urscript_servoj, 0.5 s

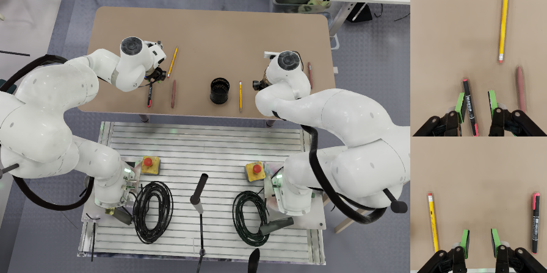R joints 12 -25 13 -164 0 152 26, 367 -261 63, 21 0 -98, 0 -100 0, 34. L joints -16 -18 -9 -157 6 152 -26, 400 237 59, 21 -1 -98, -5 -100 0, 34. Camera -207 -19 1116, 31 1 -95, 4 -100 0
servoj([0.2172, -0.4372, 0.2209, -2.8634, 0.0027, 2.6451, 0.4538]) # right
rq_move(149) # right
servoj([-0.2764, -0.3087, -0.1591, -2.7408, 0.1007, 2.6455, -0.4526]) # left
rq_move(147) # left

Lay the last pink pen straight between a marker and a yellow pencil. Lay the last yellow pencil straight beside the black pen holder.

servoj([0.1470, -0.4088, 0.0901, -2.8294, -0.0266, 2.6432, 0.2794]) # right
rq_move(147) # right
servoj([-0.2775, -0.2299, -0.1613, -2.6453, 0.1112, 2.6268, -0.4303]) # left
